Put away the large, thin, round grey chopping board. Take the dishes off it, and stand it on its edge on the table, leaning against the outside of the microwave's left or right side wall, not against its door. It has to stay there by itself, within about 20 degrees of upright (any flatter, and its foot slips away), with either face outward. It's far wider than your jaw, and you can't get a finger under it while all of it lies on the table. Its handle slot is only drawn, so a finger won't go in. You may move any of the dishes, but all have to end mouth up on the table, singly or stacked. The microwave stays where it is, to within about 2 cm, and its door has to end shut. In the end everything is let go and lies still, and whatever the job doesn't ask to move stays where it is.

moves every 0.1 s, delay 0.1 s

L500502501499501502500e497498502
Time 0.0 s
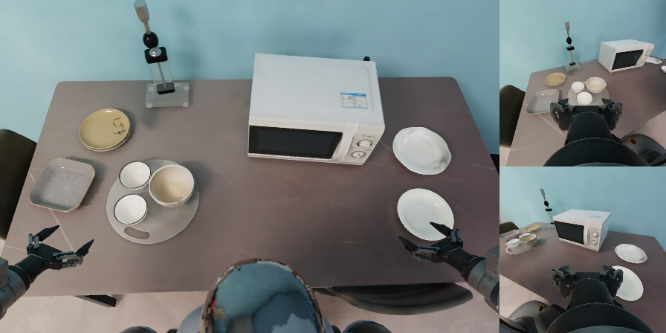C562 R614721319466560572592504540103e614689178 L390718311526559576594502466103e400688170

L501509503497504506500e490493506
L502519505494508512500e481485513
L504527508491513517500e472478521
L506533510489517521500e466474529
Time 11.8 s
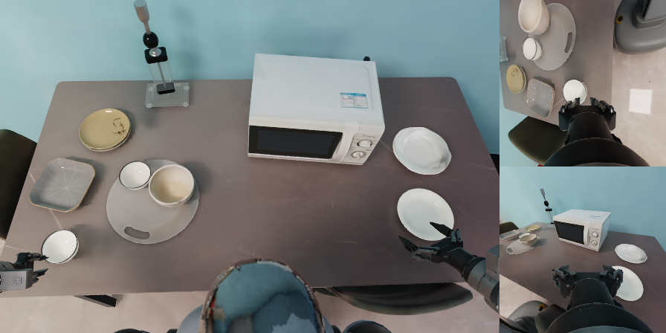C562 R614721319466560572592504540103e614689178 L351760299498593538504538407031e380666188

L502497500e501505498
L502500500e501505499
L502501500
L502501499
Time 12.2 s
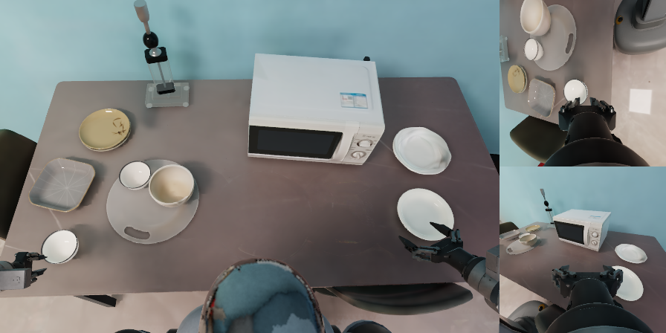C562 R614721319466560572592504540103e614689178 L351759299498593538504538408031e380667187

L502501499
hold
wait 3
L504501505e498501504
L514502518500502499500e491503514
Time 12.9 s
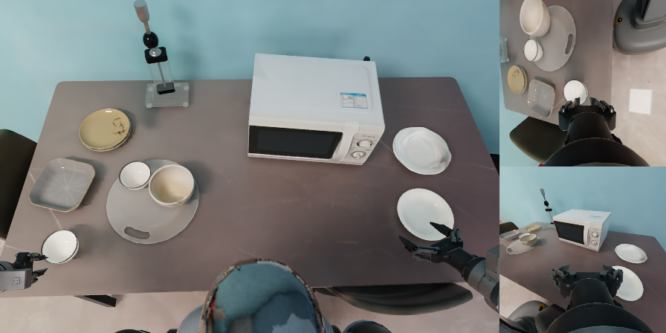C562 R614721319466560572592504540103e614689178 L352759299498593538504538407031e379667188

L529503536499505497500e483505530
L544502551499507497500e477505545
L555501559498508497500e476504557
L567500561497509497500e477503568
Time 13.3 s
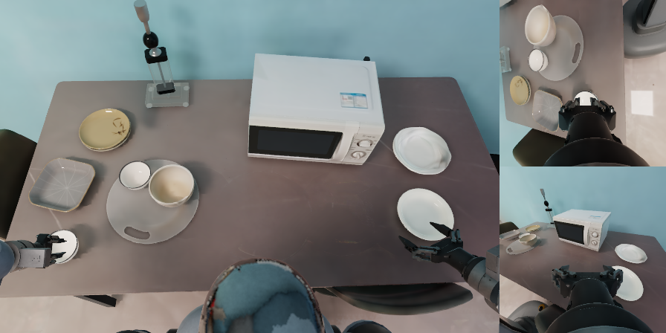C562 R614721319466560572592504540103e614689178 L365760315504593536498536407031e373669201

L576497559496510498500e481500576
L581494552495510500500e488495580
L581492543494511501500e495491582
L579492533494511503500e503488579
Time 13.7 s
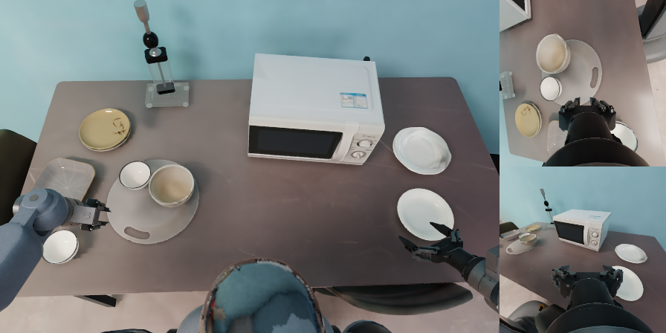C562 R614721319466560572592504540103e614689178 L394759338510595529486530406031e365667231

L570492523494509504500e509483572
L560490515495508505500e514481562
L548491509496506505500e515484550
L535494504497504504500e514487537
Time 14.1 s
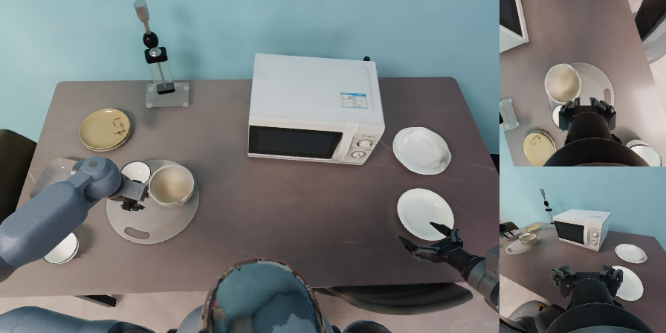C562 R614721319466560572592504540103e614689178 L421756348508598519473521406031e367662258

L520497501498502503500e509492522
L507499500e504497509
L502500500
hold
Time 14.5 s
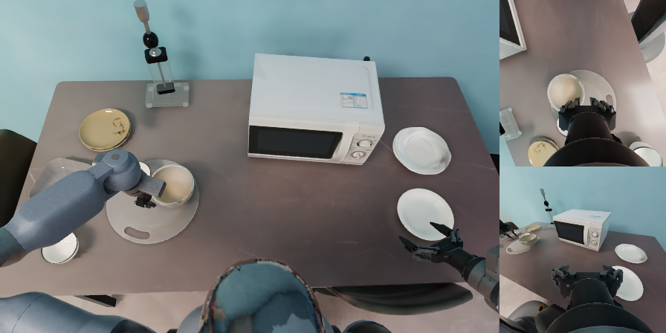C562 R614721319466560572592504540103e614689178 L429755349505598517470517406031e370659267

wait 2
L502506501
L503511502
L502517503
L501521504
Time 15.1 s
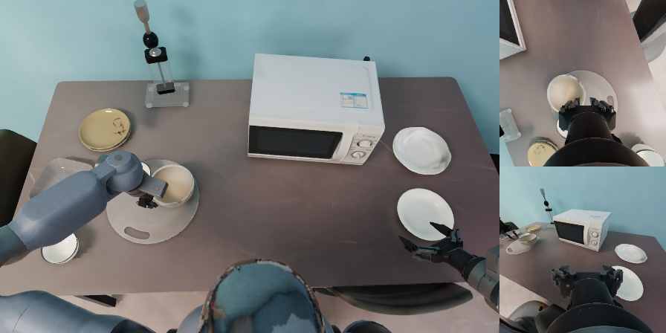C562 R614721319466560572592504540103e614689178 L430757349506598517470518406031e371659268

L500521503
L500519502
L499518502
L499518503
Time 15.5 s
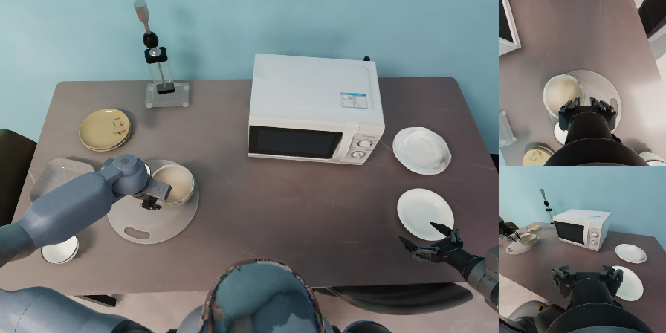C562 R614721319466560572592504540103e614689178 L430765351506598517470518406031e372661272

L499515503
L499512502
L499506501500500500469
L499503500500501500469
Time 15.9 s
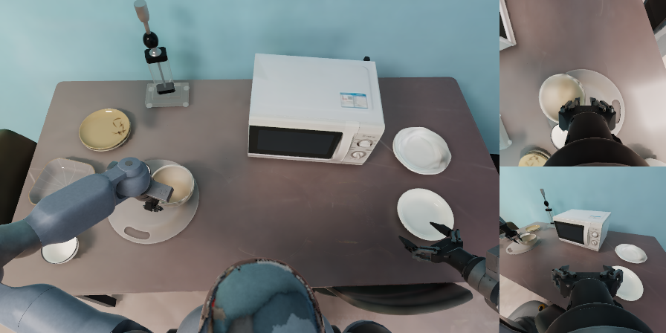C562 R614721319466560572592504540103e614689178 L430770351505598517470517406027e373662274

L499501500500501500479
L499501500500500500493
L499501500500500500493
L499501500500500500493
L499496500
L499492500
L499485500
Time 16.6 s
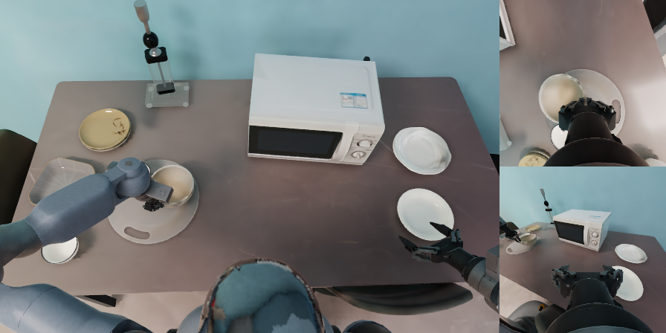C562 R614721319466560572592504540103e614689178 L430770351505599516470517406009e373662273

L502479503
L503481505
L503484506
L502489505
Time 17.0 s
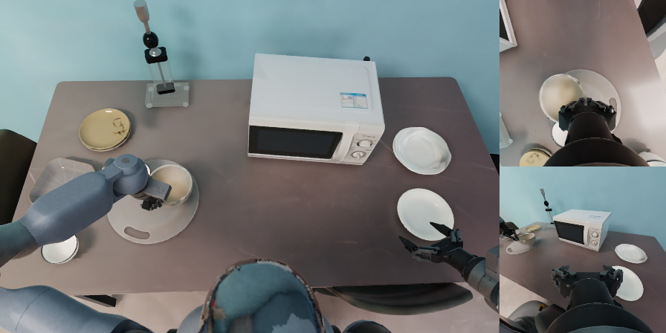C562 R614721319466560572592504540103e614689178 L430765350505599515470516406009e372661272

L502492505
L503494505
L503494505
L503494505
L503494505
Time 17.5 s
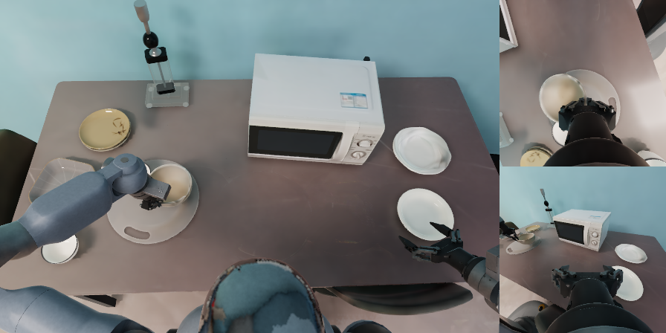C562 R614721319466560572592504540103e614689178 L430764350505599515470516406009e372661272

L502495504
L501497502
L500499501
hold
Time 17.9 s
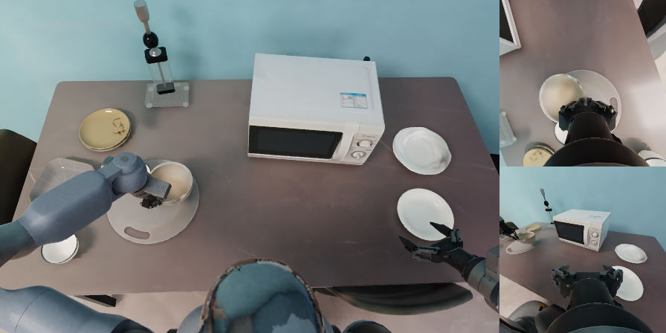C562 R614721319466560572592504540103e614689178 L430763351506599516470517406009e372660272

hold
L507500501
L514500501500502500492
L527501500500504500492
L535502499500505500492
L526502498500504500492
